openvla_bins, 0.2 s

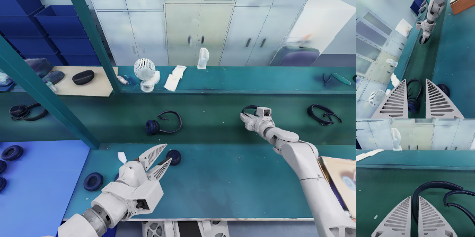R 397 -22 868, -6 -34 94, 100 -3 5, 16. L -44 119 487, 46 -33 82, 30 93 21, 44. Base. Camera 744, 0 -59 -81

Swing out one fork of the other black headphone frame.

123 125 118 132 129 122 0 128 128 128 128 128 128 92 128 128 128
